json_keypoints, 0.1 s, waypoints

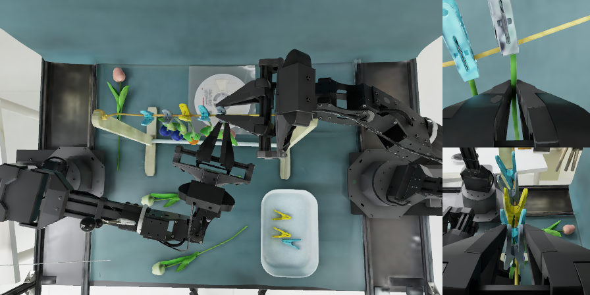R 118 -8 479, 2 95 -32, 100 -2 2, 13. L 110 -3 393, 97 -24 5, -24 -97 -6, 1. Camera 7 -20 975, 10 4 -99, 1 -100 -3
{"right": {"points": [115.0, -121.7, 517.1, 101.3, -7.7, 478.4, 134.6, -8.4, 479.0]}, "left": {"points": [-6.5, 25.6, 387.0, 107.3, -13.6, 392.5, 112.4, 7.2, 393.8]}}

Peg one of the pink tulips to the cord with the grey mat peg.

{"right": {"points": [114.5, -125.3, 508.9, 103.5, -11.4, 469.7, 133.0, -12.2, 470.1]}, "left": {"points": [-6.8, 24.8, 386.3, 107.3, -13.1, 392.7, 111.9, 6.3, 393.9]}}
